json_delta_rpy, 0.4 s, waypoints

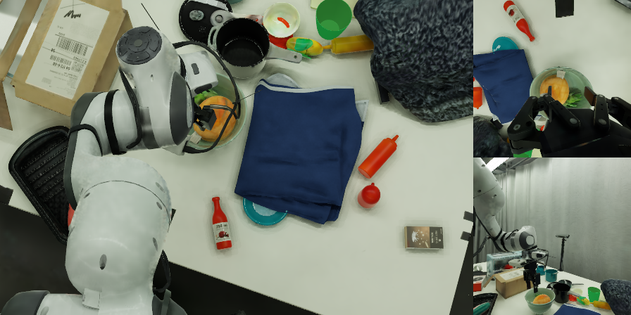R 553 96 124, 0 -14 -99, 9 99 -14, 69. Camera 265 -114 1322, 20 8 -98, 35 -94 0

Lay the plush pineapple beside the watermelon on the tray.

{"arm": {"position": {"x": 39.5, "y": -28.8, "z": -1.2}, "rotation": {"roll": -1.9, "pitch": 1.2, "yaw": -4.6}}}
